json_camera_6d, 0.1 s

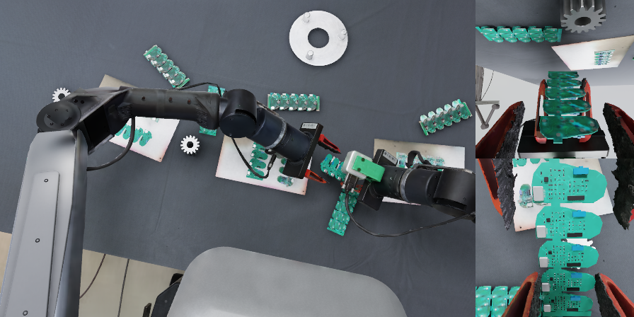R 231 34 837, -51 -10 85, 41 -90 14, 36. L 181 13 814, 78 38 50, 38 -92 11, 59. Camera 919, 0 -15 -99
{"right": {"position": [0.231, 0.034, 0.837], "rotation": [-0.755, -0.417, -0.506, 0.407, -0.903, 0.138], "gripper": 0.036}, "left": {"position": [0.181, 0.013, 0.814], "rotation": [-0.504, -0.104, 0.858, 0.381, -0.918, 0.112], "gripper": 0.059}}

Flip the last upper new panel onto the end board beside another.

{"right": {"position": [0.230, 0.035, 0.837], "rotation": [-0.755, -0.417, -0.507, 0.406, -0.903, 0.138], "gripper": 0.025}, "left": {"position": [0.177, 0.011, 0.811], "rotation": [-0.504, -0.104, 0.858, 0.381, -0.918, 0.112], "gripper": 0.060}}
